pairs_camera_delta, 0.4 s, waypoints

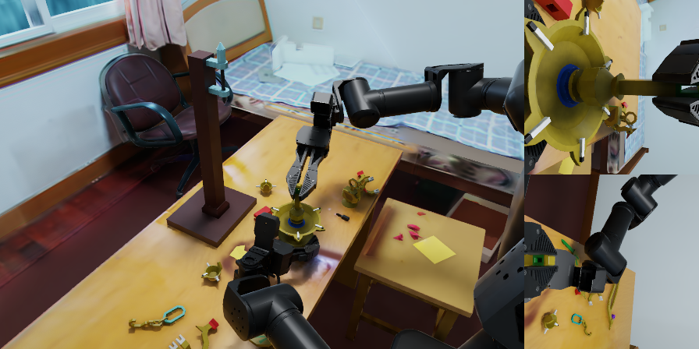R 83 44 892, -30 85 -43, -94 -20 26, 12. L 92 151 995, 45 -23 86, 88 27 -39, 91. Camera 760, 0 -79 -61

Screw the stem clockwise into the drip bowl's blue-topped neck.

R: position x=+1 y=+1 z=+1 rotation rx=+0.4 ry=+0.3 rz=+0.0 grip=-5 | L: grip=-41
